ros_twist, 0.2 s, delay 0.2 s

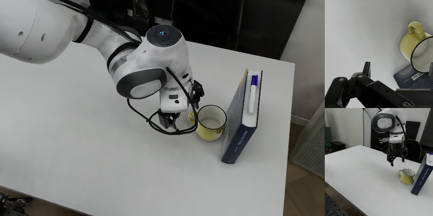R 548 -170 164, 11 -16 -98, 86 -48 18, 88. Camera 53 -264 931, 54 18 -82, 31 -95 0

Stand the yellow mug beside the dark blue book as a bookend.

finished: true
